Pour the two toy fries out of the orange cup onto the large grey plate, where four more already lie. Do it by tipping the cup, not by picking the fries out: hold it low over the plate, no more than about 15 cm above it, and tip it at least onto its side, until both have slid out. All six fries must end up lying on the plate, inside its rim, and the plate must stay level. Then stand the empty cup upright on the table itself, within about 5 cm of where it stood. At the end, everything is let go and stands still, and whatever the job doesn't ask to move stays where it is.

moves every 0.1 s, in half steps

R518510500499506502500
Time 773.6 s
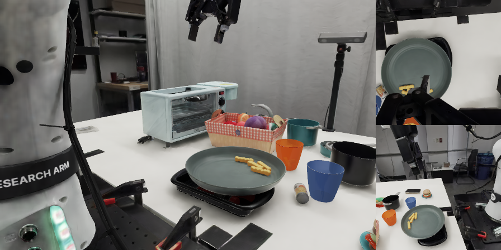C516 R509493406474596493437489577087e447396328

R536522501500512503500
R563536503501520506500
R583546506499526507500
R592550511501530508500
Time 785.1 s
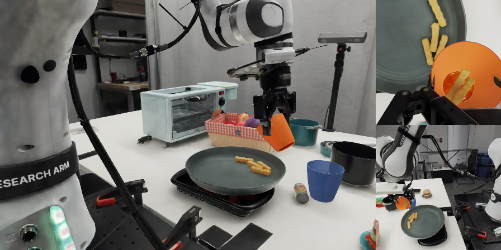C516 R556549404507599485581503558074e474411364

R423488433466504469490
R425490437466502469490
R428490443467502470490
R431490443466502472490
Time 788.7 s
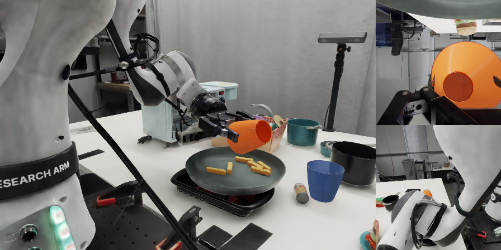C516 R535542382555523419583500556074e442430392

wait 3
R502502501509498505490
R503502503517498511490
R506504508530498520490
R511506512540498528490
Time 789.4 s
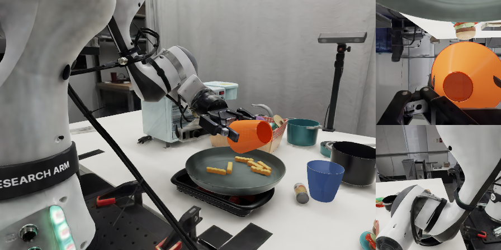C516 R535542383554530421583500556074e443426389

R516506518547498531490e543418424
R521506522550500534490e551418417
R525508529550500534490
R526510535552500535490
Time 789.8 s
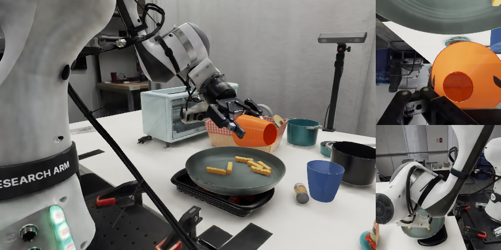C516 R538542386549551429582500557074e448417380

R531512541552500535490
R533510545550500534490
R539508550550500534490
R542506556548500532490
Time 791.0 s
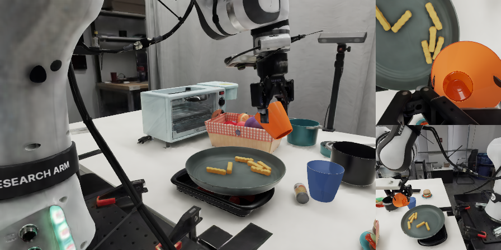C516 R557542409505599491583501556073e472409363

R566544565541500526490
R563560562540500528490
R558576559540500530490
R555586559541500532490
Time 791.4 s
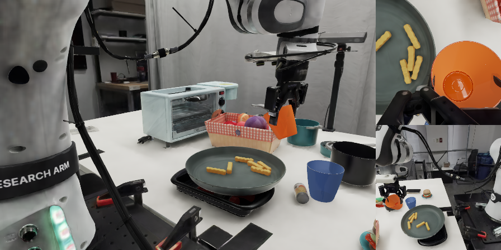C516 R564546417492599514582499557073e482414363

R552594553541500532490
R549600551540500533490
R543604546542500534490
R538606545544500534490
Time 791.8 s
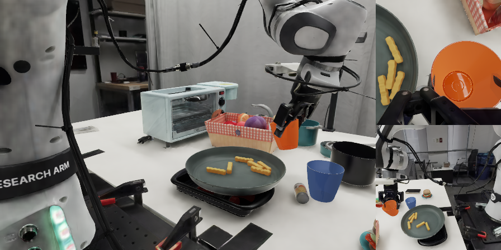C516 R569556423477591534582499557073e496424364

R533602538541502532490
R528598531537502528490
R522584524525502520490
R516572521514502514490
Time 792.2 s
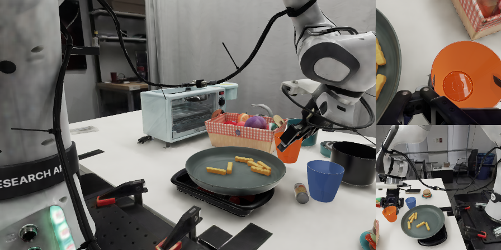C516 R572566425467581548582499558073e507436362

R510554519508502509490
R506538518505504507490
R503528513504504508490
R503524505502504507490
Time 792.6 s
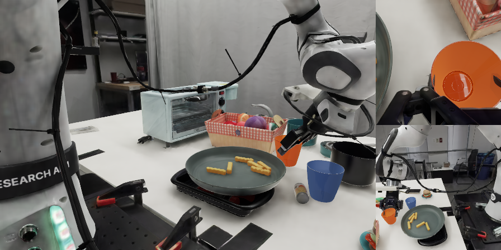C516 R572569427466580549581498558073e509439362

R503526503502504507490
R502528501502504507490
R502526501502504507514
R502520501501504506514
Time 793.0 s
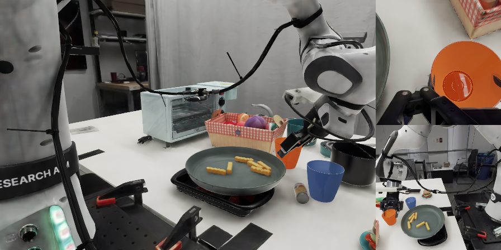C516 R572571427465579550582499558073e510441362

R503508503500504503514
R503500503499502502508
R505482494
R509468486
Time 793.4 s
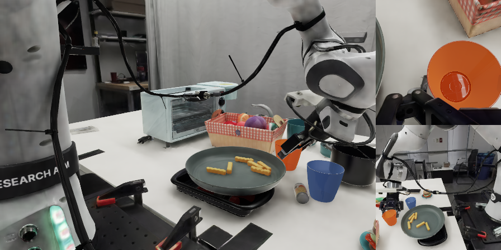C516 R573572427465578551582500557087e511443362

R517438467
R522410451
R524382440
R521364437494498498500
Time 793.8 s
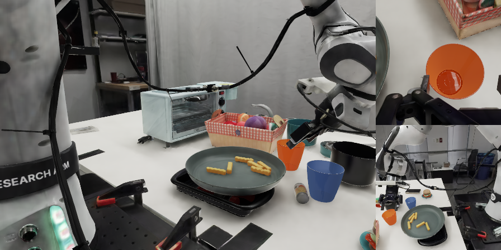C516 R579561424465577553583499556087e511438359

R512370445493498499500
R500384453493498499500
R487426463492498501500
R479464469490498500500
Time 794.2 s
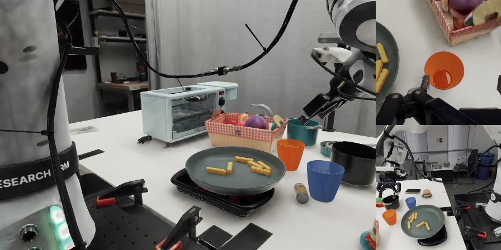C516 R583545420466577554583497556087e508431355

R475492474490498500500
R474504475489498501500
R477504478490498500500
R479502478490498500500
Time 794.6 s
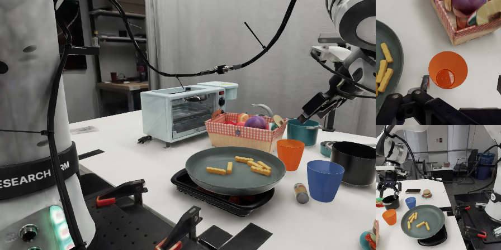C516 R582544419465577553583499556087e507430354

R484498484493498499500
R491494490
R495494493
R500498497
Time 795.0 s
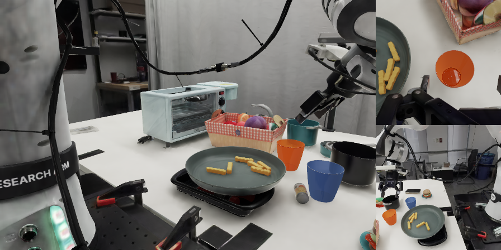C516 R579543417464578551582501557087e505428354

hold
R504506501
R504506501
R506506502
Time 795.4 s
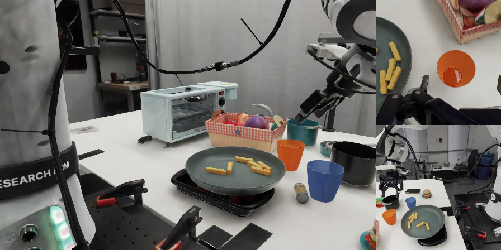C516 R579543417464579551582501557087e505428354

R506504502
R506504502
R503504503
R503504503
R503504503
R503504503
R503504503
R503502503
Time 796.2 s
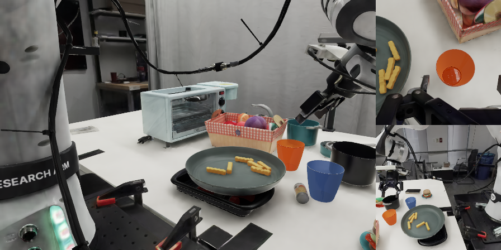C516 R579544417465579550582501557087e505428354

R503502503
R503500503
R503498503
R503498503
R503498503
hold
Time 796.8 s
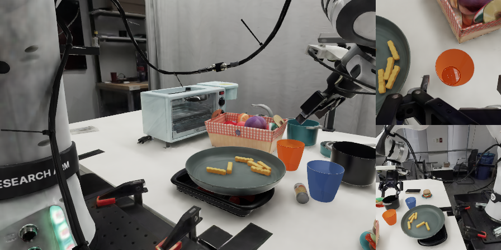C516 R580544417465579550582500557087e505428354

hold
hold
hold
hold
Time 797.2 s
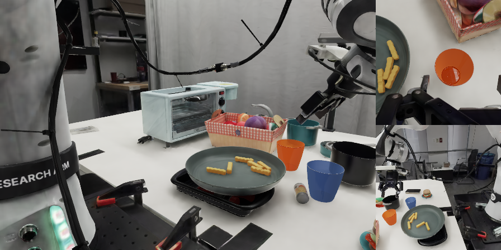C516 R580544417465579550582500557087e505428355

hold
hold
hold
hold
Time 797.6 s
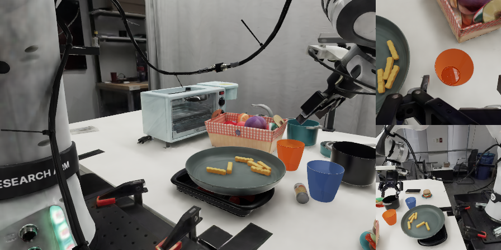C516 R580544417465579550582500557087e505428355

done
